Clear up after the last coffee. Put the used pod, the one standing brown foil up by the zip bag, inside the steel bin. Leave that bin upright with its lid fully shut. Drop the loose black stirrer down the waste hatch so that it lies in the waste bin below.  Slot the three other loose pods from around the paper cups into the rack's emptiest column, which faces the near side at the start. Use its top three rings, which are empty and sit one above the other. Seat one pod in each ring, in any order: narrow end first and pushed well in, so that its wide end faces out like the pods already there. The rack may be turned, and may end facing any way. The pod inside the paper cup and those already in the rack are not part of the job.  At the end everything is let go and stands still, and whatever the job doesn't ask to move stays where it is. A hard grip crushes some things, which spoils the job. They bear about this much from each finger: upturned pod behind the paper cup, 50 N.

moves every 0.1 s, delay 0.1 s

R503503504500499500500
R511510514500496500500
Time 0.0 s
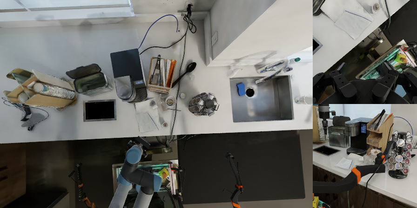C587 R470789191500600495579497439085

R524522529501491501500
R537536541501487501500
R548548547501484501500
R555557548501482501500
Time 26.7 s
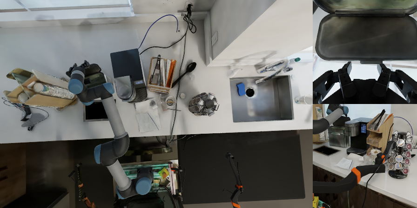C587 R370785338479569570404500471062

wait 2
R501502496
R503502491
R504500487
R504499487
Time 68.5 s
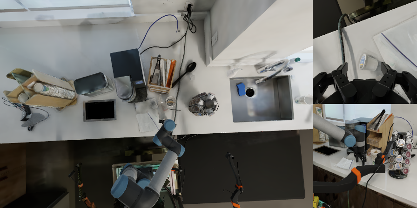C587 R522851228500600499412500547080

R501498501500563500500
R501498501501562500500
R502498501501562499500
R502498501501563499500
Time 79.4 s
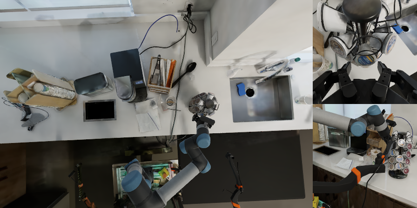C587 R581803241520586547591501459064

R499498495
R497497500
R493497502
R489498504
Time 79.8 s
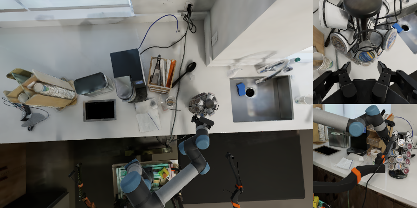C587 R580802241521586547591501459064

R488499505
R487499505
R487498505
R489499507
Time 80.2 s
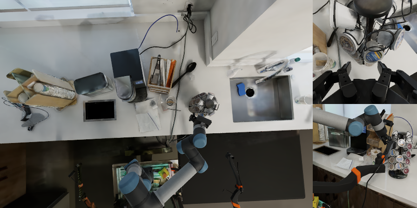C587 R576803242521586547591501459064

R492500509
R497501509
R501501508
R503501506
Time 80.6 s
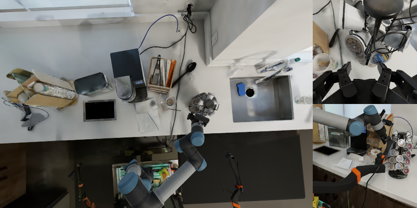C587 R574803245521586547591501459064

R503501506
R502500504
R502499502
R500496498
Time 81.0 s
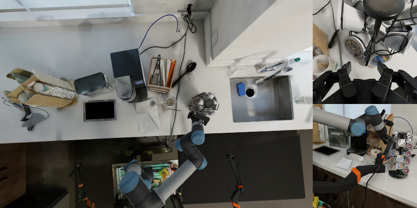C587 R575804246521586547591501459064

R498493496
R497491494
R497491493
R498491492
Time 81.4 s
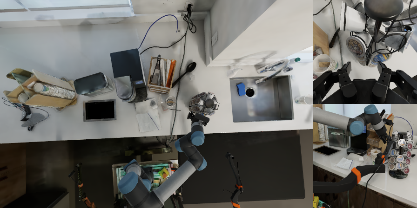C587 R574802245521586547591501459064

R498490491
R498490491
R497491491
R498494494
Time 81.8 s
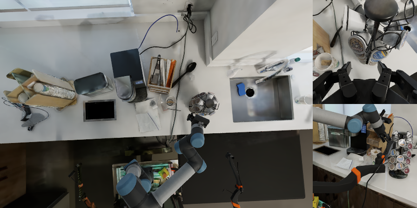C587 R572799243521586547591501459064

R500497496
R501499498
R501499498
R501499498
R501498499
hold
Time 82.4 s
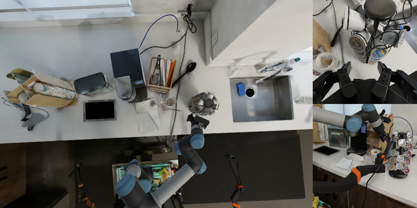C587 R572798242521586547591501459064

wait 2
R499500500500499499500
R497501501499497498500
R494504503498493498500
R490506505496489497500
R486509507495485496500
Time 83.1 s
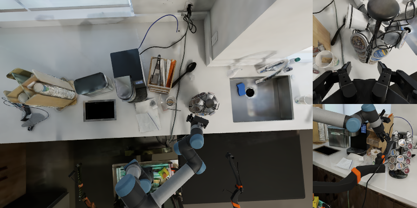C587 R571799242519586547594498465064

R482511509493482494500
R479513510492479494500
R477515511492477494500
R475515511492474493500
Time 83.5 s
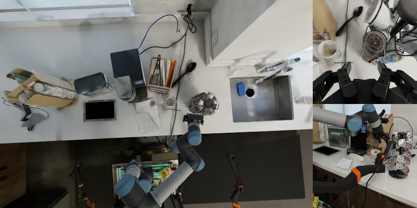C587 R564803245515589543599489489064

R473516512492472493500
R470517511491469492500
R469518511491468493500
R468518510491467493500
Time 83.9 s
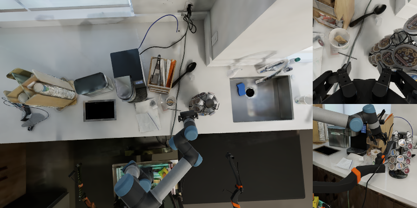C587 R554808249508592538594481527064

R468518510491466493500
R468517508492466493500
R468517508493465494500
R468516506493466495500
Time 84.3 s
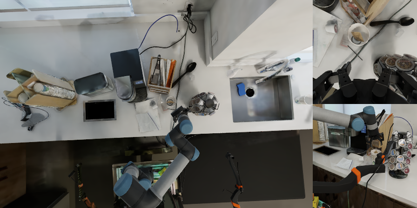C587 R543814251501595531573478565064

R468516506494467495500
R470515505494468496500
R471514504495470497500
R473513503495471497500
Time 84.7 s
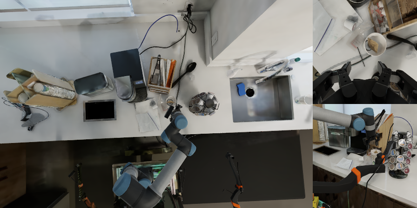C587 R532819253495597523540481590064

R475512502496474497500
R478511502496477498500
R481510501497481499500
R485507501498484499500
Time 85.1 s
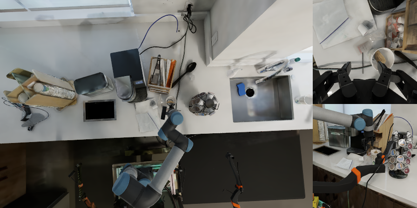C587 R524822253492598517512485598064

R489506501498488499500
R493505501498492500500
R496503501499496500500
R498502501
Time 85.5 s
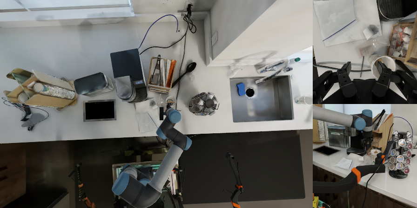C587 R521824253490599514501486599064

R499501501
R499501501
R499501501
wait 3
R495506505498496500500
R484522517495484501500
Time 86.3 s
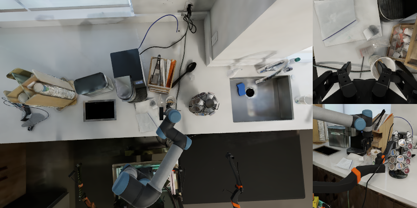C587 R521824253490599514500486599064

R469542530490470502500
R457556537487460504500
R455556533487461504500
R465542523491472504500
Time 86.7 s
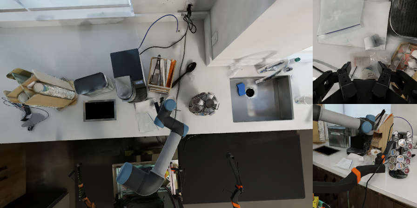C587 R508841265485599494459499591064

R483521510496487502500
R495506502499497501500
hold
hold
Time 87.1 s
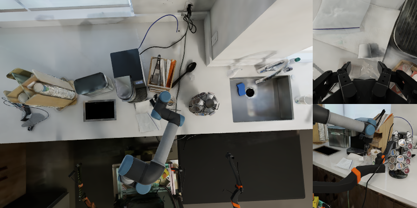C587 R503846268484598489449501586064

hold
R498514499
R494540498499499502500
R491552496498498502500
R493536497
R497512498
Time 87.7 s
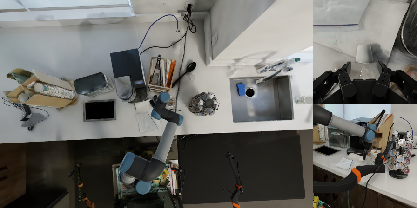C587 R501860267482598487447502585064

hold
hold
hold
R500501500500500501460
R500501500500500501460
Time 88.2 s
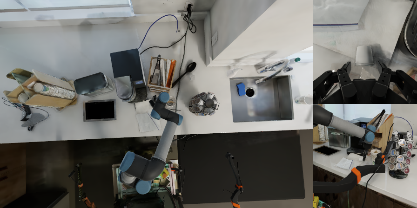C587 R501860267482598487447502585063

R500501500500500500460
R501500500500501500460
R501500500500501500460
R500500500500500500460
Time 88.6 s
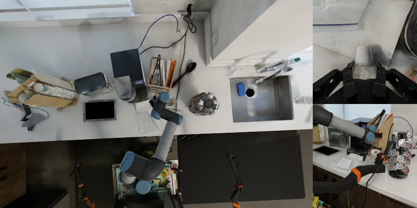C587 R501860267482597487448501585046

R500500500500500500460
hold
hold
hold
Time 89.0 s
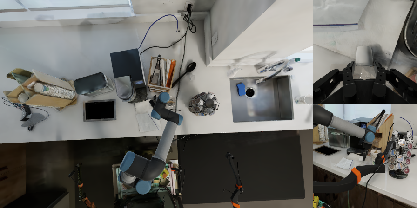C587 R501860267482597487448501585046

hold
R502497499500501500490
R505490497499506499490
R511478494498512498490
R517466491498519497490
R522454488497524496490
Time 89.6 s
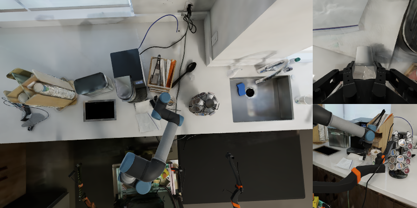C587 R504855265482597487458504591046

R525447484497529495490
R526441480496532495490
R526438476496534494490
R525436473496535495490
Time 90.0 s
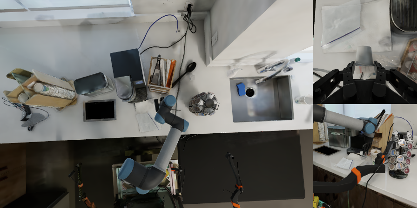C587 R512836258483598488496511599046

R523437471496535494490
R521440469497533495490
R517444470497531495490
R513451472497528496490
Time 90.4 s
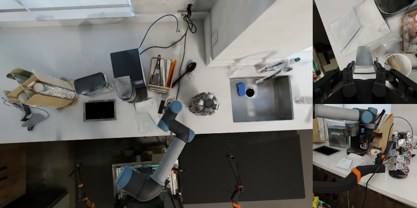C587 R519816247484598490537515592046

R510458476497524496490
R507468481498518497490
R505479487500511498490
R503489494500505499490
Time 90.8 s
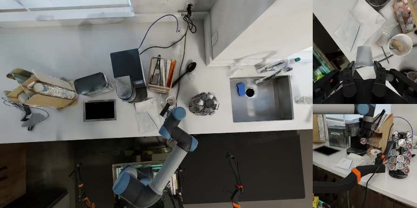C587 R522804239485598490559517579046

R502494498
R501496500
R500497500
R500497500
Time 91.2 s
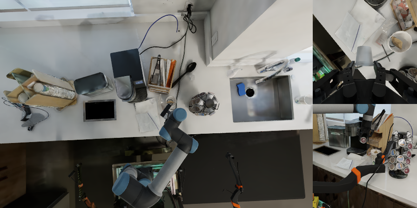C587 R522803239485598490560517579046

R500498500
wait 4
R503498501500502500490
R512495502500507499490
R525491503500514497490
R538487504499522496490
R549484504498528495490
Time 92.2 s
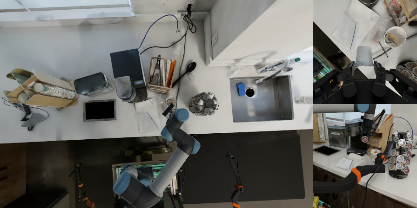C587 R529800240487599493571514569046

R558481502498533495490
R564480499498536494490
R567479496499538494490
R568480493499539494490
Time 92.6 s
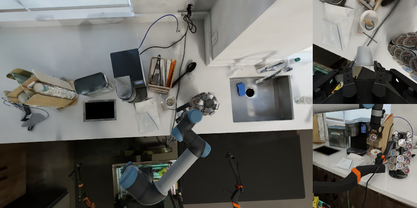C587 R550792240492600495594509532046

R566481490499538495490
R562483488499536495490
R555485487499532496490
R546488487499527496490
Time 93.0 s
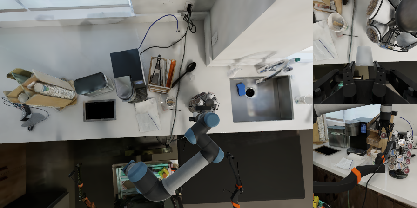C587 R572784236497600498599503488046

R536491489499521498490
R523496493500513498490
R511500497500506500490
R503503499
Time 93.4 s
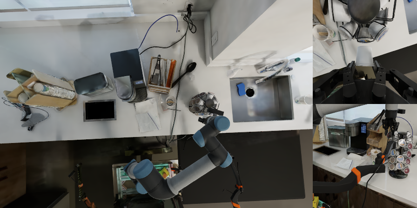C587 R582781233500600498595500469046

R501502499
R502503499
R502502500
R501502500
hold
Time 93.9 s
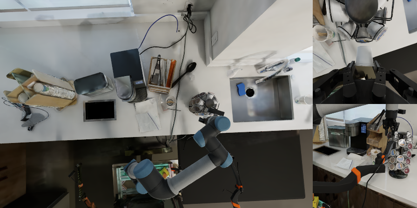C587 R582781232499600498595500468046

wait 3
R504507511503499499490
R509517531509498498490
R511521540512498497490
R505514527508499498490
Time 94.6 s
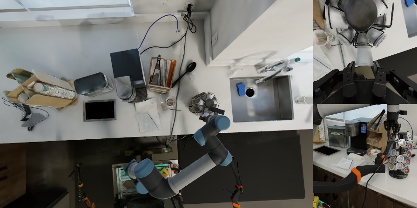C587 R585786240501600506595501470046

R500505510
R498502501
R498502501
R498502501
R498502501
R498502501
R498502501
R498502501
R498502500
R498502500
R498501500
R499501500
R499502500
R499502501
hold
R499501500499499501514
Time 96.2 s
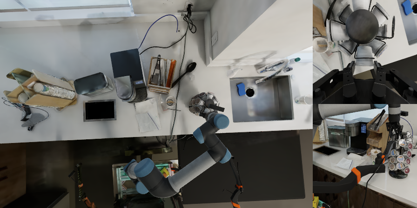C587 R585787243502600509595500470046

R499501500499499501511
R498501497500500501511
R498500494500500500506
R497498492
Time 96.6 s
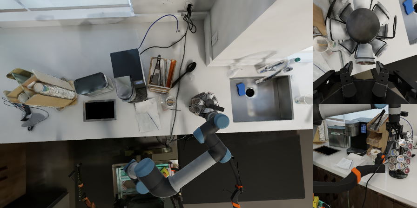C587 R585788242501600508595501470056

R497496491
R497495490
R498495489
R499495493
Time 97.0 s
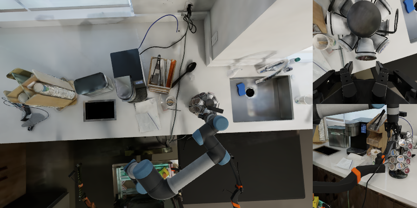C587 R583787239501600508596501471056

R500496496
R496496500
R492496502
R488496503
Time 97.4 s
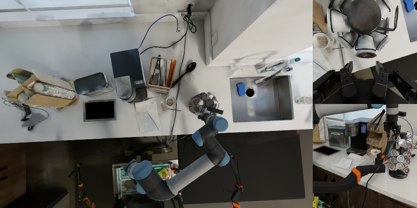C587 R582787239501600508596501471056

R487496504
R486496504
R486496504
R491498506
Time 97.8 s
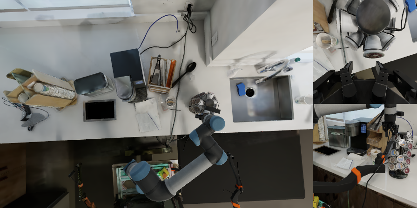C587 R578787240501600508596501470056

R495500509
R499501510
R501500509
R502499507
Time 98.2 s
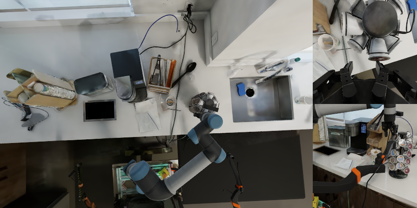C587 R577788243501600508596501470056

R502499506
R501499504
R501498502
R499495499
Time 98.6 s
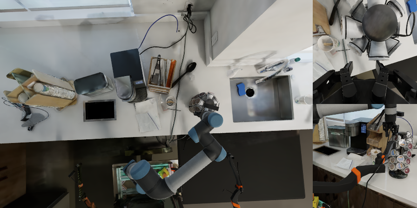C587 R577788244501600508596501470056

R498492496
R497490493
R498489492
R498489492
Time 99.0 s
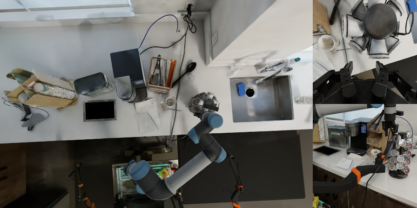C587 R576786242501600508596501471056

R498489492
R498488491
R498488491
R499491493
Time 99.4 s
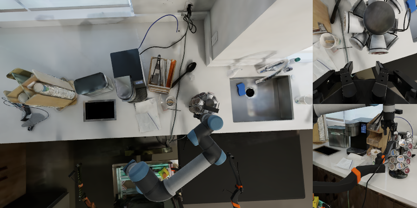C587 R576784240501600508596501471056

R500494496
R501496498
R500496498
R500496499
R501496499
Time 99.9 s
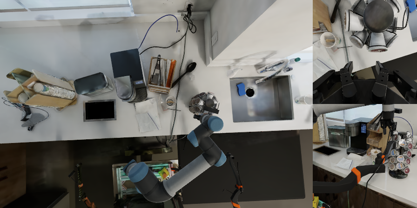C587 R575783239501600508596501471056

R501497499
hold
hold
hold
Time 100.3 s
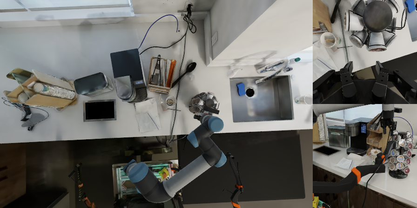C587 R576782239502600508596501471056

hold
R498503501500498500500
R491513501499491499500
R481526501498481499500
R470539500497471499500
R463547499497465499500
